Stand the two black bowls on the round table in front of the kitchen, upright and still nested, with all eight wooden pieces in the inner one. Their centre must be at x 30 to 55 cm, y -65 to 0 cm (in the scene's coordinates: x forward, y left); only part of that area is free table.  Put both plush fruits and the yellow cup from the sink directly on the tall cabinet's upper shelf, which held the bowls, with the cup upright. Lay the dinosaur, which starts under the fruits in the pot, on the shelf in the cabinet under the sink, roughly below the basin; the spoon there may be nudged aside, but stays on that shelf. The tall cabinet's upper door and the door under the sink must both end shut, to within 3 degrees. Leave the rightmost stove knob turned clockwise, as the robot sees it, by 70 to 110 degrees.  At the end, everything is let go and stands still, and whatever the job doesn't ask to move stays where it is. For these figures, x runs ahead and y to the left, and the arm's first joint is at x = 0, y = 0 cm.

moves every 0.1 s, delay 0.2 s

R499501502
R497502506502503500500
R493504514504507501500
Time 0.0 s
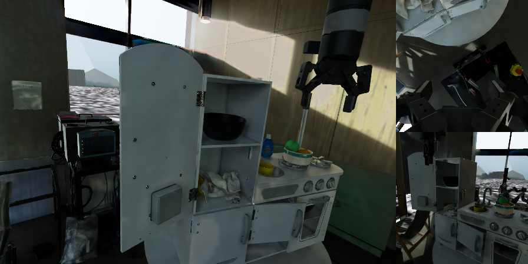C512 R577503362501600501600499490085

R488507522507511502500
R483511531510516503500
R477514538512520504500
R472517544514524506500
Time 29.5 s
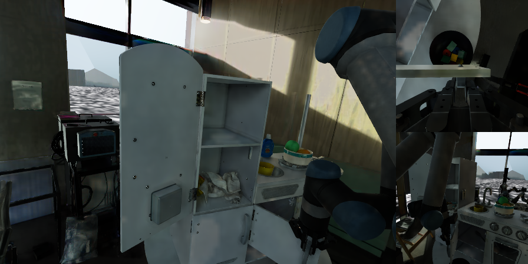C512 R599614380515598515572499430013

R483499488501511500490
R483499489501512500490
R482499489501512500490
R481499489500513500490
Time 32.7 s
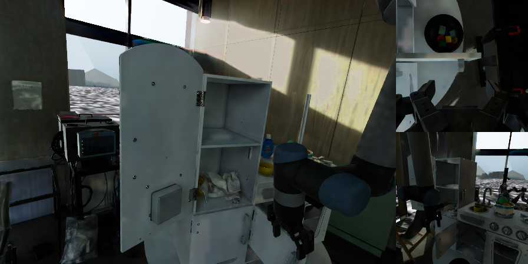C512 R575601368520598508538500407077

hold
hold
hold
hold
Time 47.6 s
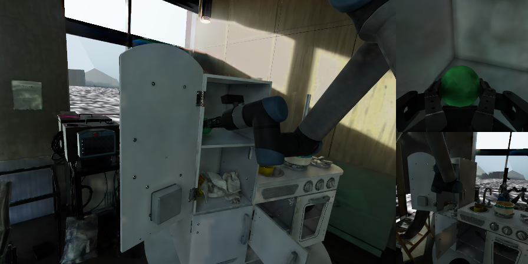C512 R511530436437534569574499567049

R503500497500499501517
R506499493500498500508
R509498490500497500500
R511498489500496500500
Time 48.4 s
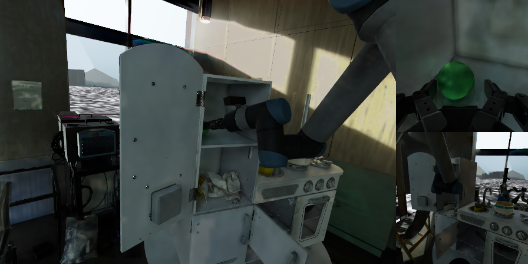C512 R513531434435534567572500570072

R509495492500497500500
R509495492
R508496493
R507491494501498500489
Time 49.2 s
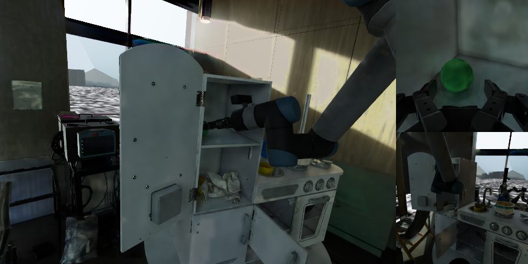C512 R517528431432534565569500573061

R502492498
R502495498
R502497499
R502498499
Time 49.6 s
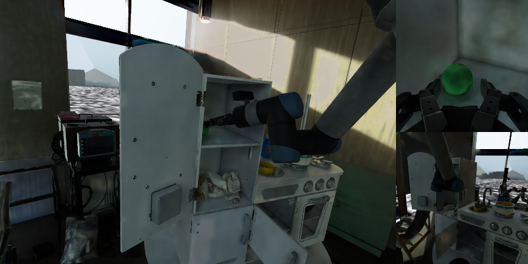C512 R517526430431534564568500573061

R502498499
hold
hold
hold
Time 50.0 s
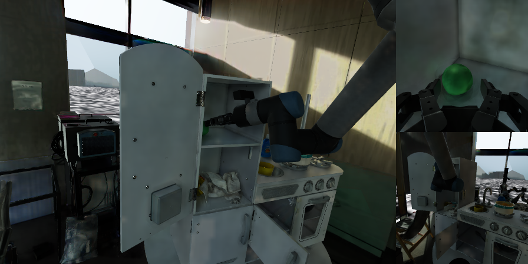C512 R517525430431534564568500573061

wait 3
R505501498497503499500
R523503490491510497500
R547507475483520493500
R574514457476530489500
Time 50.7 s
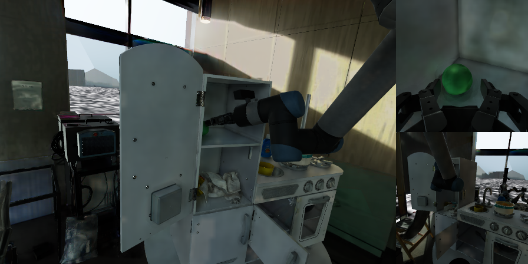C512 R518525430432535565569500572061

R594522439472536485500
R601528429473537483500
R588527433478531485500
R563521450485522489500
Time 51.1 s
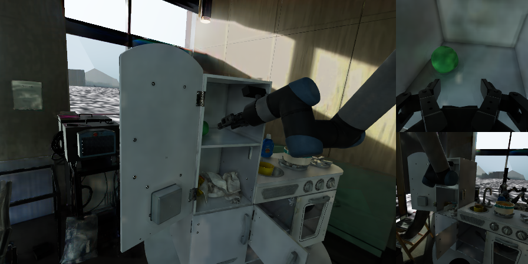C512 R536528420453554570585505553061

R538514467491513493500
R520508482496507496500
R509504491498503498500
R504502496
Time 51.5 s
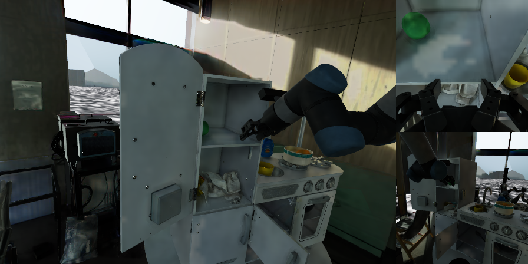C512 R551533409471566569593503537061

R501501498
hold
hold
R507501504499500499500
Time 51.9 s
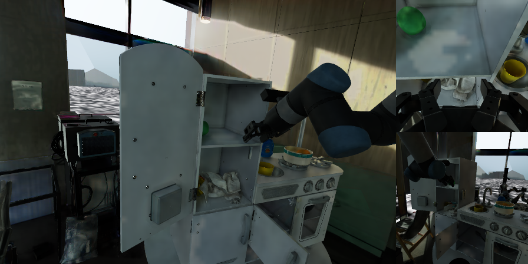C512 R552533408472567569593502536061

R528502515496500495500
R555503527492500491500
R580502534488499488500
R591501534487499488500
R582499527488499490500
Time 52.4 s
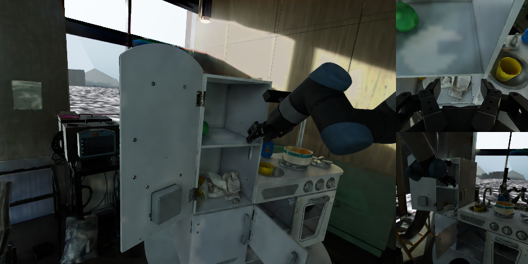C512 R560535411476571566594499535061

R560498518492499494500
R537497511495499497500
R520497507
R510497505
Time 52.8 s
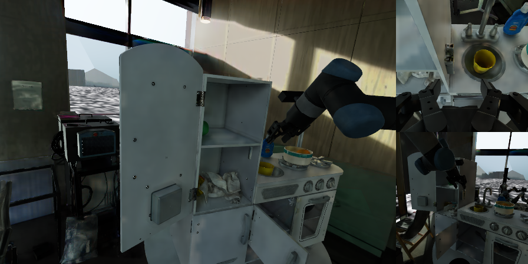C512 R578535417481579559593495536061

R505497504
R502497504
R501497503
R500498502
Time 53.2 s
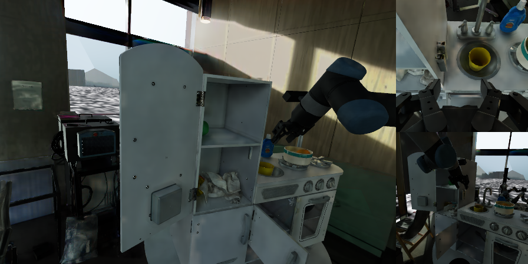C512 R580535418481579558593495537061

hold
hold
R501501503500500499500
R505503510498500496500
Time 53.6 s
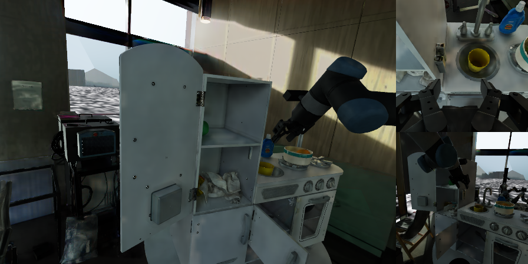C512 R580534418481579558593495537061

R512505522495499493500
R520510536491498489500
R528514549486496485500
R537518560482494481500
R544521568478492477500
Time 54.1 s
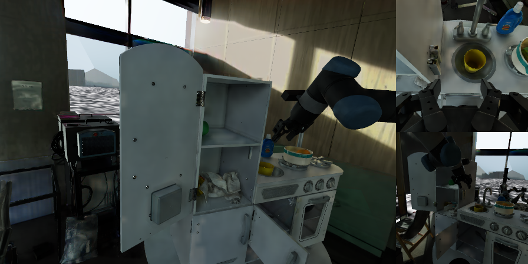C512 R583535425486583555592491538061

R551523572475490475500
R557525574472487474500
R561526572469485473500
R563527568467483474500
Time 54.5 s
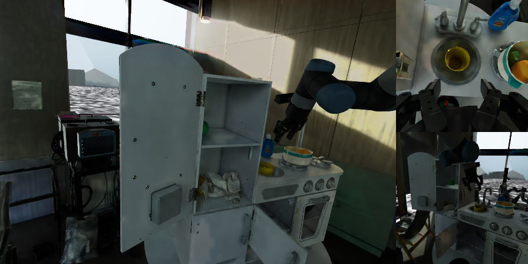C512 R594539441499592538586481547061

R564526562466481475500
R563525556465480477500
R560523548465480479500
R556520541467481482500
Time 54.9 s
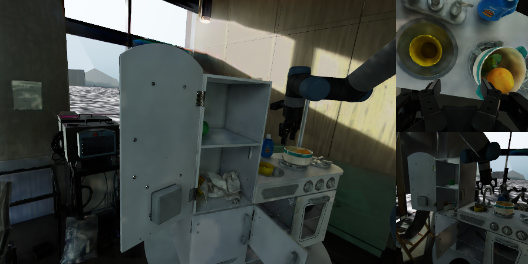C512 R608545458516598514574478564061

R551518533469482485500
R544515526472484488500
R536513520477487491500
R526510513483490493500
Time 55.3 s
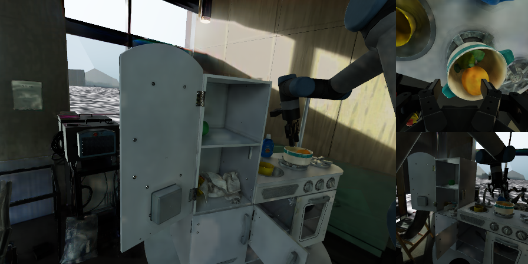C512 R621549468530595492560487579061

R517508508489493496500
R510506504493496497500
R505505501496498498500
R503505500
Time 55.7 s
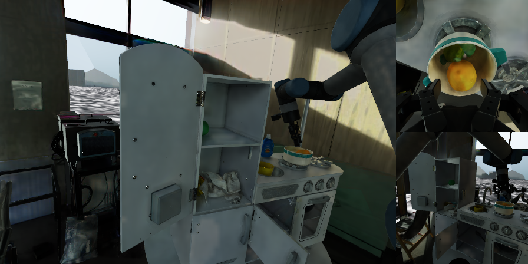C512 R627550472536592483553495584061

R502504499
R501504499
R500503499
hold
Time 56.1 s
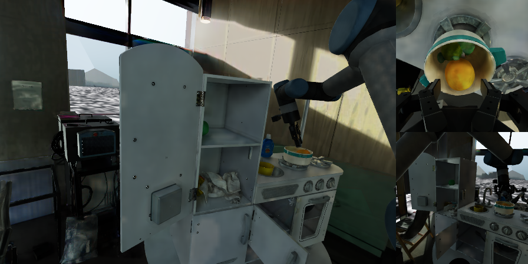C512 R628551472537591481553496585061

hold
hold
hold
hold
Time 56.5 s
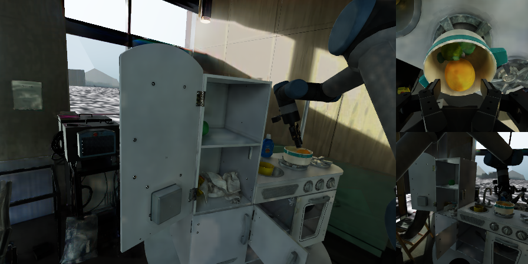C512 R628551472537591481553496585061

R501505499498500500500
R503511498496500499500
R504513498495500499500
R506516497495500499500
R507518496497500499500
R508517496
R509518496
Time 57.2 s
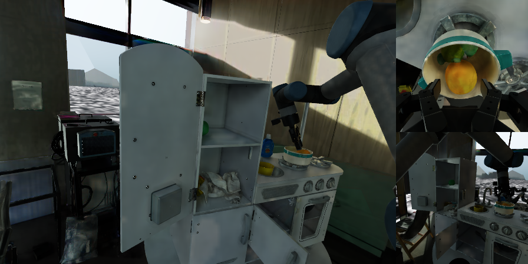C512 R629555471538590477552499585061

R510519495
R509517496
R508516496
R508514496
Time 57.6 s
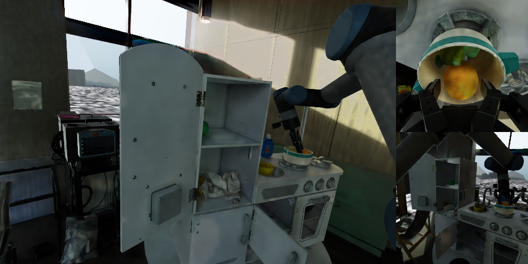C512 R631559470538590477553499585061

R506511497
R505507498
R504505498499500500484
R503503499499500500484
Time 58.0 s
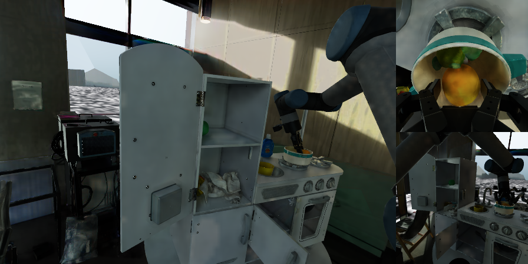C512 R632562469538590477553499585061

R503502499499500500469
R502501499499500500469
R502501500499500500482
R501500500500500500482
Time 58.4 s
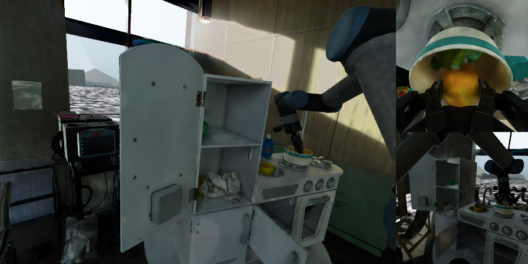C512 R632562469538589477553500585048

R499494502500500500482
R496488504
R493483505
R492479505
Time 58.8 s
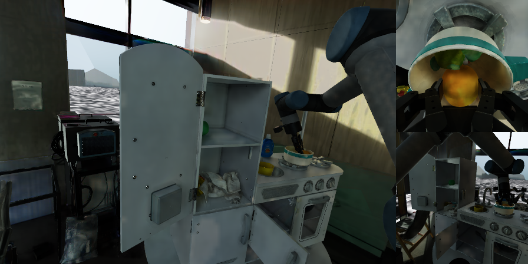C512 R632562469538589476553500585048

R491476505
R491475505
R492472505
R494471504
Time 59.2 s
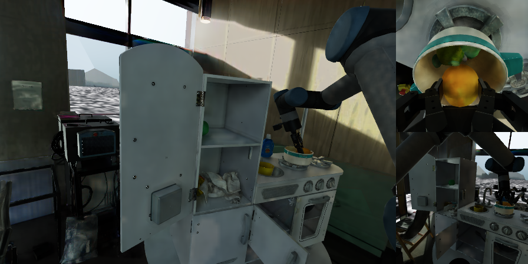C512 R631559470538589475553501585048

R495470503
R496469502
R496468502
R496468502
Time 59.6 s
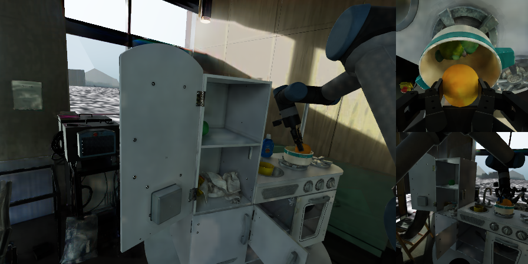C512 R631553470538589475553501585048

R496474502
R496480501
R496486501
R496490501
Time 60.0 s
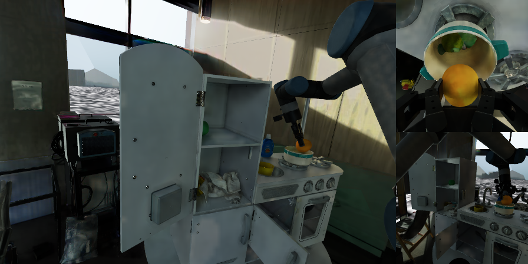C512 R631548470538589475553501585048

R497492501
R497492501
R497493501
R497495501
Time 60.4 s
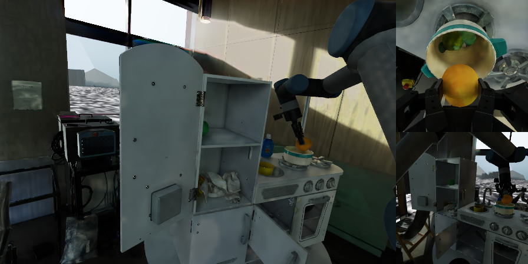C512 R630547470538589475553501585048

R498497501
hold
hold
hold
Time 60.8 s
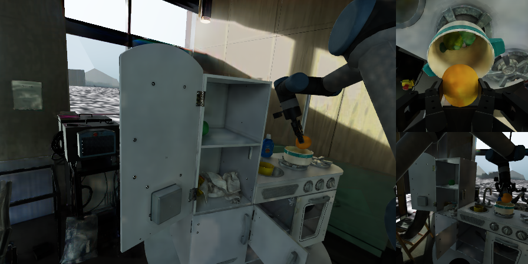C512 R630545471538589477553500585048

R501502500
R501502499
R501502499
R501502499
R501502499
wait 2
R499501499501501500490
R494499497504503501490
R486496493509506501490
R476492488515510502490
R465488481522514504490
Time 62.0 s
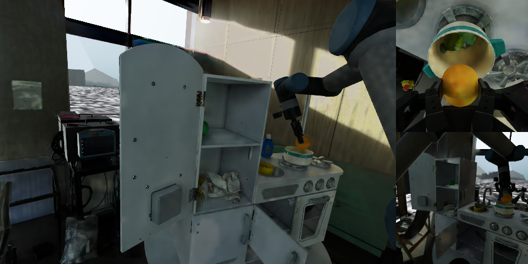C512 R629546470538590477554499584048

R455484473527518506490
R446481465532521509490
R439479456535523512490
R435478447537525515490
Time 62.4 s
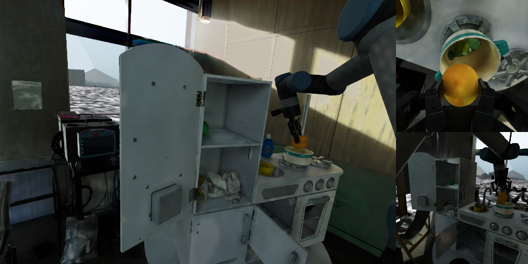C512 R621543465533594490564486576048

R432478438538526518490
R431479430538526521490
R432479423537525523490
R435481418535523525490
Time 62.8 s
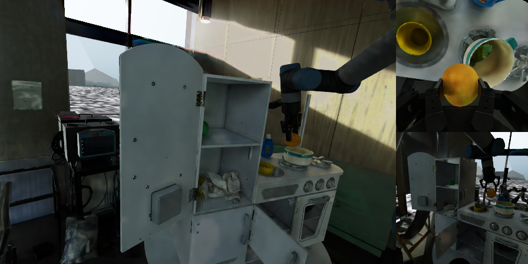C512 R606538453521597514580475554048

R440483415532521526490
R445485416529518526490
R452487420525515525490
R459490427521512523490
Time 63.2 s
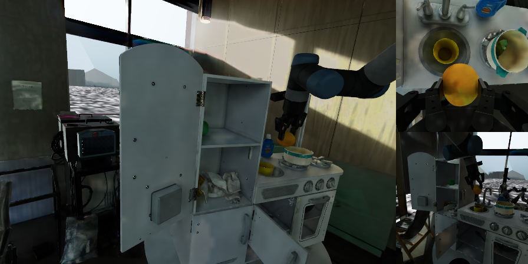C512 R591534433507592538593480531048

R468492439517509519490
R476494454512506514490
R485496470508504509490
R490498482504502506490
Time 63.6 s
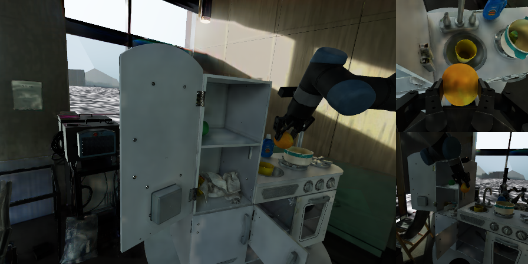C512 R582532417496585553598493519048

R494498491502501503490
R496499495
R498499498
R498499499
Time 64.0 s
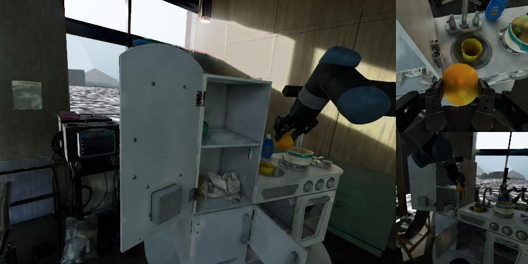C512 R580532412493582556598497517048

hold
R493499499502500500490
R479497495506500499490
R460494488512500499490
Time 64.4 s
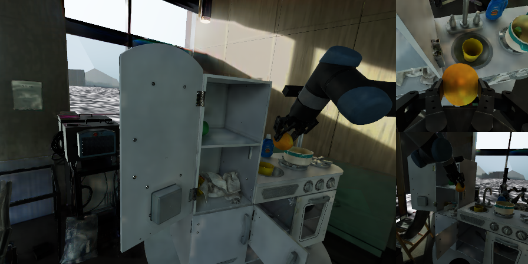C512 R580531412493582556598497517048

R445491480517501499490
R438489474519501501490
R445490474517501502490
R461493480512501502490
